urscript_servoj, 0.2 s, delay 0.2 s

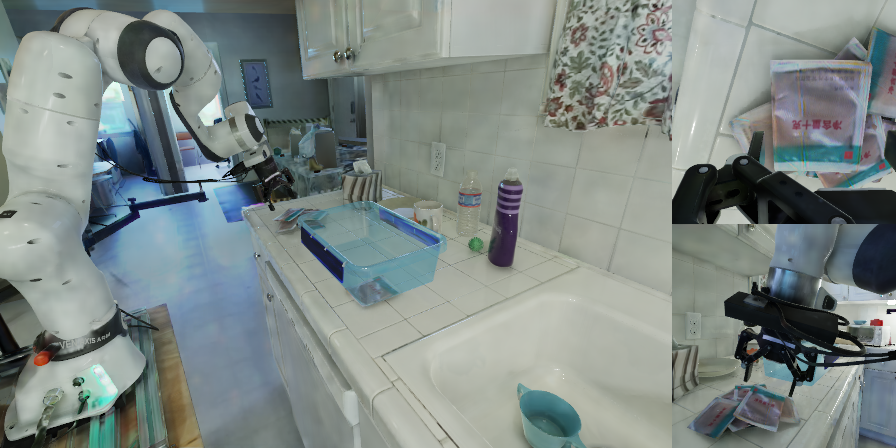R joints -5 23 42 -114 -43 133 140, 553 319 82, 26 -12 -96, 94 25 22, 88. Camera 156 -695 438, 47 79 -38, 84 -53 -7
servoj([-0.0902, 0.4072, 0.7306, -1.9827, -0.7562, 2.3193, 2.4391])
rq_move(1)

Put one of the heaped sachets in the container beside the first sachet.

servoj([-0.0686, 0.4188, 0.7138, -1.9599, -0.7760, 2.3009, 2.4575])
